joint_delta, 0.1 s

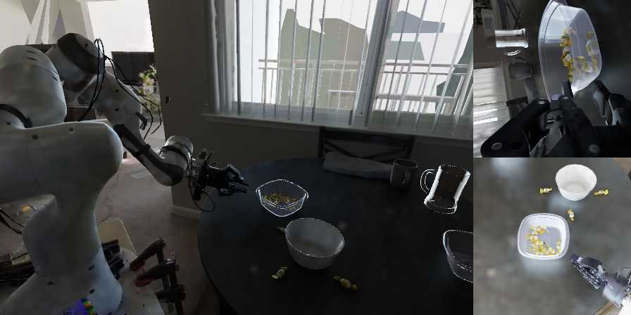R joints 87 61 -47 -118 -61 143 63, 560 206 71, 75 -59 -29, -23 18 -96, 25. Camera 52 -502 585, 51 76 -41, 83 -55 0

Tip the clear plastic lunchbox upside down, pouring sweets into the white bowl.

R494505499504498505502501
